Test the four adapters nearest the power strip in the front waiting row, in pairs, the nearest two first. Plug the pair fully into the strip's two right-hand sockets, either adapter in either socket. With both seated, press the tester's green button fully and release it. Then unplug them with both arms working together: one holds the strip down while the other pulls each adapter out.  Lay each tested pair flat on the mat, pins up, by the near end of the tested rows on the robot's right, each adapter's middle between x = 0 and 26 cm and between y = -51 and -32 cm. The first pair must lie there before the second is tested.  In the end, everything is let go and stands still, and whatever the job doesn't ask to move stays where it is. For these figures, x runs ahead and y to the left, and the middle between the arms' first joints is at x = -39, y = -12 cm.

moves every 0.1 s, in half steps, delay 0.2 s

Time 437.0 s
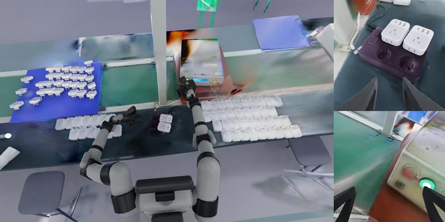C557 R521770479467540585585473545089e541732351 L452786419583551525529500404034e405733321

R500500500
hold
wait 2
R498500482500498498500 L500500500500500500466
R496500464499494494500 L500500500500500500466
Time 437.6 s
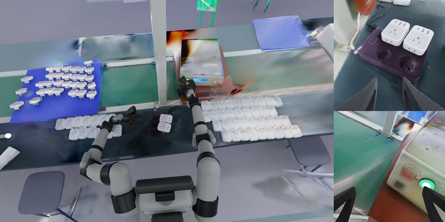C557 R521770479467540586585473545089e542733350 L452786419583551525529500404034e405733321

R499508443499482478500 L500500500500500500480
R514528429496474466500
R508534418496464456500
R497524418497458451500
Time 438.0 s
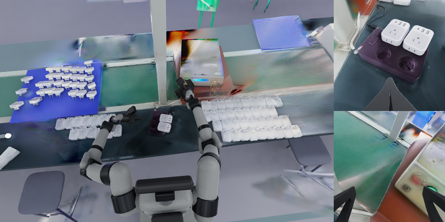C557 R517767468459545580570459558089e555737344 L452786419583551525529500404000e405733321

R487518419498456449500
R486516423500458449500
R481508428502456448500
R475502430501454451500
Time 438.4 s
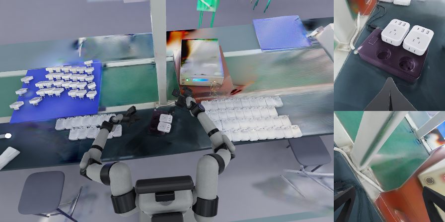C557 R512772451455561565530442576089e568733339 L452786419583551525529500404000e405733321

R471500431501454451500
R472500433503454450500
R470502431503454450500
R470502433503454452500
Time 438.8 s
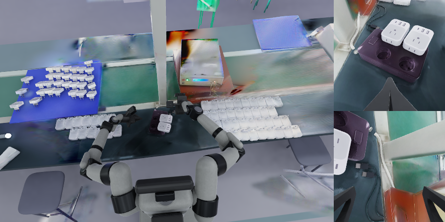C557 R505774438458575552489439578089e574724338 L452786419583551525529500404000e405733321

R468504432503454452500
R466504434503454450500
R464506433501454451500
R460506435501454452500
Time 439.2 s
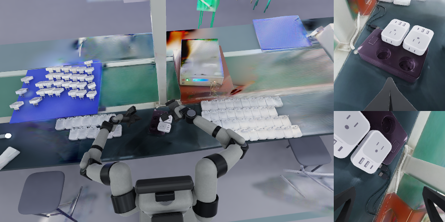C557 R498777421474588540440453565089e573715339 L452786419583551525529500404000e405733321

R457514438501452452500 L517508504
R458526442501452452500 L534518506
R467540465502454454500 L560532511
R478552487502458456500 L569542515
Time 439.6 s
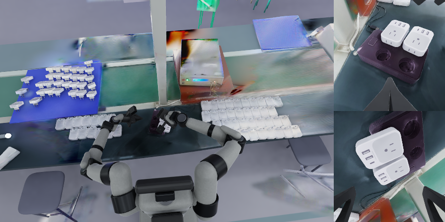C557 R491781409491593535413476542089e568710342 L456787420583550525528501404000e407735322

R492554508500468467500 L569544513
R493550512499476478500 L562540510
R497540515499488488500 L538536505
R498534509 L525532500
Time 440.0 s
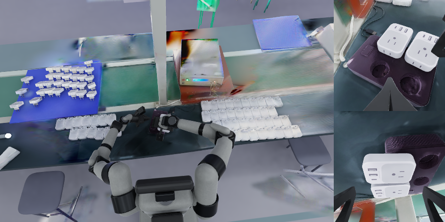C557 R489791409506593535402498520089e560711347 L468794423583550525528501404000e413739326

R496522499 L512520497
R499514496 L504510499
R500506498 L500504500
R499506496
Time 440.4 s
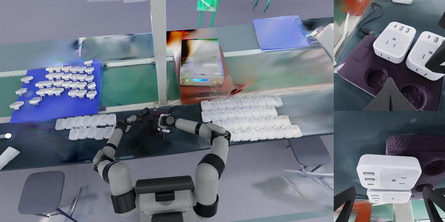C557 R489794411507593535402501519089e557713348 L471798424583551525529500404000e417741327

R500506498
R500506498
R500506498 L498504499
R500504498
hold
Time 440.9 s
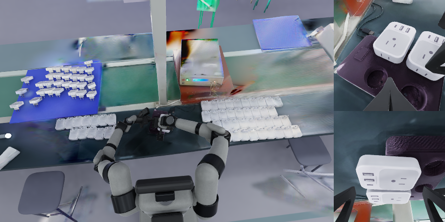C557 R489794411507593535402500518089e556713348 L471798424583550525529500404000e417741327

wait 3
R502504500500506500500
R502508500502512501500 L500502500
R502512500502516501500 L500504500500502498500
R503508497500510500500
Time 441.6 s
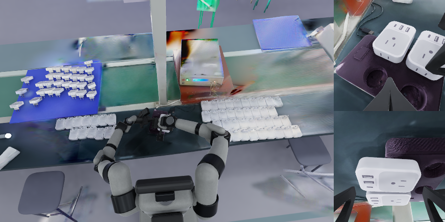C557 R489796411508593535403500522089e556714348 L471798423583550525529500404000e417741327

R500506500
R501506504 L504498501
R501508504 L502500501
R503506503
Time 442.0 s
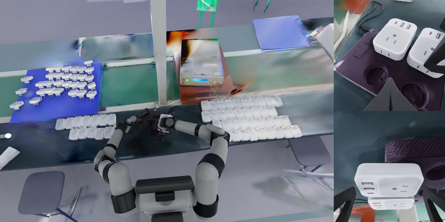C557 R489798410508593535403500524089e556715348 L471799424583550525529500404000e417741328

R501506504
R499506506 L500502500
R499508506 L500504500
R501504504 L500504500
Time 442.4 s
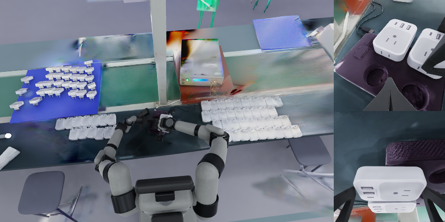C557 R489800411509593535403500525089e555716348 L471799424583550525528500404000e418741328

R499506502 L500504500
R499506506 L500504500
R501510506 L500506500
R501506504 L501506498
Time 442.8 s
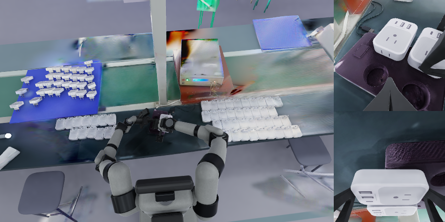C557 R489801411509593535403500525089e555717348 L471800424583550525528500404000e418742328

L500506498
R499498502 L500508500
R499496502 L500508500
L502510500
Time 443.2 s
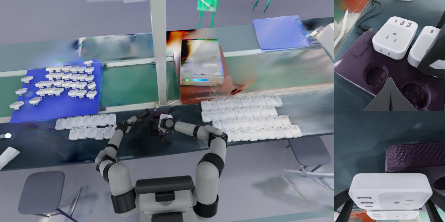C557 R489802411509593535403500525089e554718348 L471801424583550525528500404000e419742328

L502508500
L500508500
L500512498
L499514496
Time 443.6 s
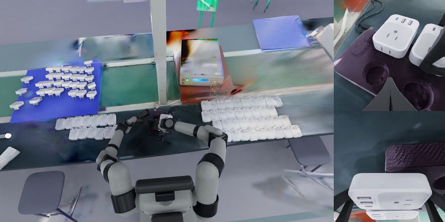C557 R489802411509593535403500525089e554718348 L471802424583550525528501404000e420742329

L499514496
R500500500 L500500500500500500500
hold
hold
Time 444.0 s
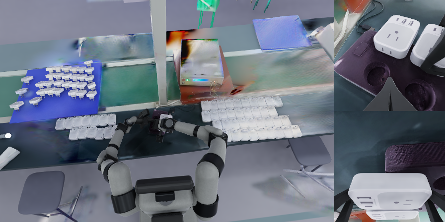C557 R489802411509593535403500525089e554718348 L471802425583549525528501404000e420742329

hold
R500500500500500500460 L500508498
R500500500500500500460 L499510496
R500500500500500500460 L499514496
R502500500500500500460 L499514496
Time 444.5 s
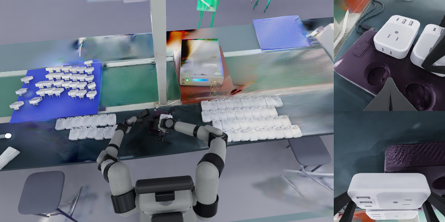C557 R489802411509593535403500525081e554718348 L471802425584549525528502404000e421743329

R502500500500500500460 L499514494
L501512494
L499512494
L499512494
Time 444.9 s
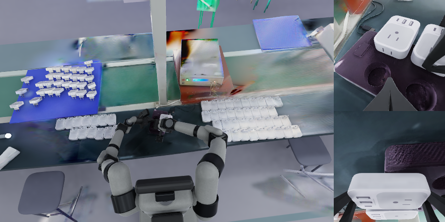C557 R489802411509593535403500525081e555717348 L471802425584548525528502404000e421743329

L499512494
L499512494
L499512494
L499512494
R500490500 L499512494
R500480500 L499512494
R500472500 L499512494
R499464502 L499512494
R499466502500500500460 L499512494
R500468502500500500460 L499512494
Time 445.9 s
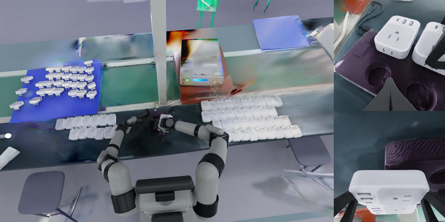C557 R489798411508593535403499525081e556716348 L471802425584548525527502404000e421743329

R500468502502500501460 L490498494496500499500
R500470502503500505460 L482484494493500497500
R494468501511500520460 L474468494478498485500
R490466500520500534469 L469454497467496475500
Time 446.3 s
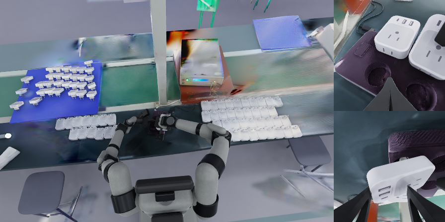C557 R491793411509593536403500525032e559713347 L470802424584548524528500404000e420742329

R500500500500500500483 L500500500500500500500
R500500500500500500500 L500500500500500500500
R486490501504498507500 L504498491492502494500
R490486500506498509500 L497492497492500494500
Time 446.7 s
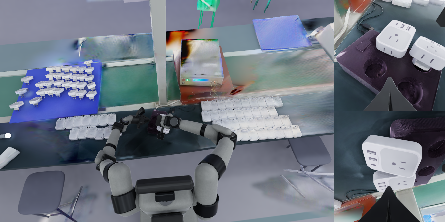C557 R490790411501592540404490525000e563711345 L468800423587546520528490404000e419741329

R510502506 L497492507
R506500507 L497492507
R501500506 L497492507
R501500504 L497492507
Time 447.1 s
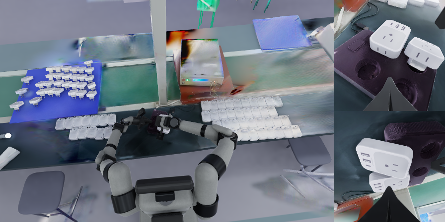C557 R489788411497591542404486524000e563711345 L468800421588544518527485405000e419742329

L499494502
L499496502
hold
hold
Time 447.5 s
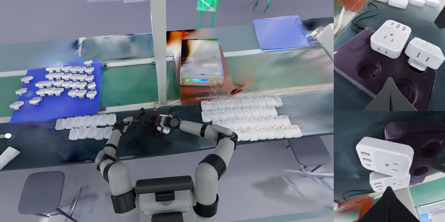C557 R489788411497591542404486524000e563711345 L468800421588544518527485405000e419742329

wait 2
R498500500500500500540 L500498502502500501500
R500500500500500500540 L503498503505500503500
R499506496500500508540 L503498503508500506500
R501512494500500516540 L505496505511500510500
R510524489497502523540 L504500501511500512500
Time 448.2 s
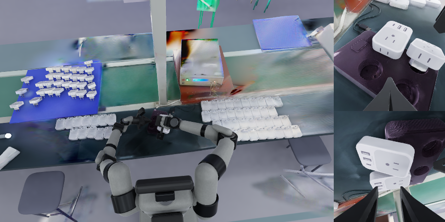C557 R488788412493590543405482523049e565712344 L468798423587544521528488405000e418741329

R515532486497502530534 L504502501511502512500
R513530487499502529518 L502502500510502508500
R513528487498502525506 L504504499508502508500
R506520488496502519500 L504502499508502506500
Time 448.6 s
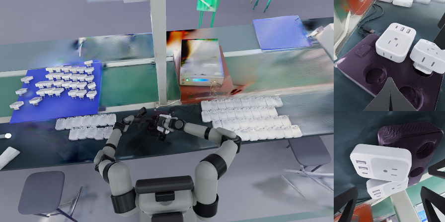C557 R490793410477587544410464523089e569715341 L468798424584548524529496404000e417741328

R504512491497500515500 L503504497505502505500
R500506492498500509500 L501504498
R501504494 L503506495
R497500495 L503506495
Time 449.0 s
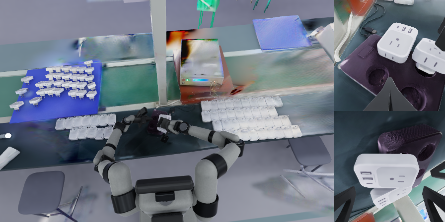C557 R491795410470585544413457524089e572717339 L468797424583549525529499404000e417741328

R497500495 L503504495
R497500495 L501502496
R497500495
hold
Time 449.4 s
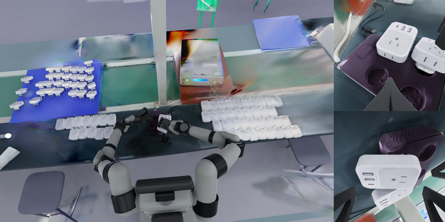C557 R491795409470585544413456525089e572717339 L469798424583550525529500404000e417741327

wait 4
R500506498 L500502500
R498510499 L500504500
R498512499498498499500 L500506500
R498510500
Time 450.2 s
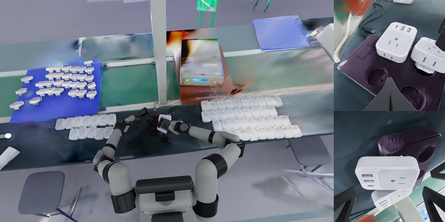C557 R491796409469585542413457525089e572718339 L469798424583550525528501404000e417741327

R497510505 L500504500
R495510505 L500504502
R495512503 L500506502
R495508503 L502506500
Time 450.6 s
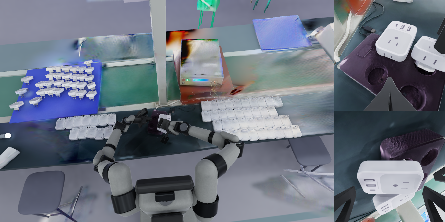C557 R490798409470586541413457526089e571718339 L468798424583550525528501404000e417741327

R495508505 L502504500
R496510507
R493510506 L500504502
R493508506 L500504502
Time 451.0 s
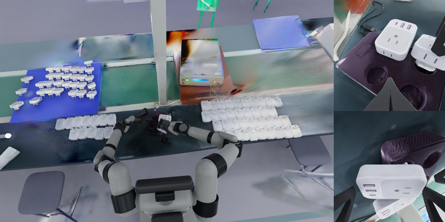C557 R490799409470586541413457526089e570720340 L468799424583550525528501404000e417741328

R493508506 L500504502
R496508507 L500502502
R495510505 L499504502
R493508506 L499504502
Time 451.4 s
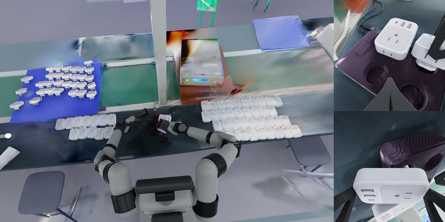C557 R489801410470586541413457526089e569721340 L469800424583550525528501404000e418741328

R495504503 L499506502
R497500503 L500508502
L500510500
L502508500
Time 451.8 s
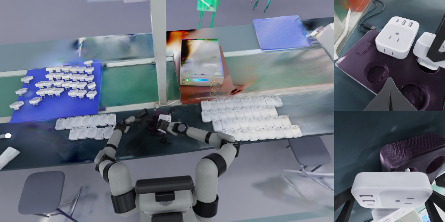C557 R488802410470586541413457526089e568722340 L468801424583550525529501404000e418742328

L500508502
L500508502
L500510500
L500512498
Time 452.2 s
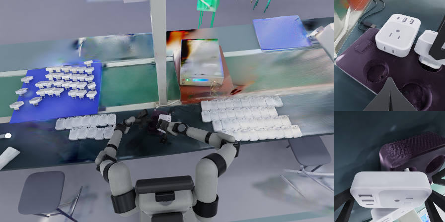C557 R488802410470586542413457525089e568722340 L468802424583550526529502404000e419742328

L500500500500500500500
hold
hold
hold
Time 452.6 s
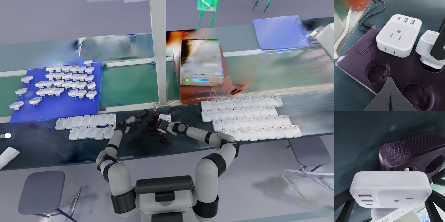C557 R488802410470586542413457525089e568722340 L469802425583549526528502404000e420742329

hold
R500500500500500500460 L498508499
R500500500500500500460 L500510498
R502500500500500500460 L499512496
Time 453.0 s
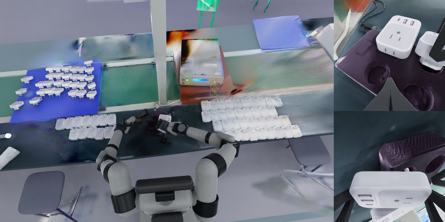C557 R488802411469585542413457525081e568722340 L469802425583549526528502404000e420742329

R502500500500500500460 L497514497
R502500500500500500460 L497514497
L497514497
L497512495
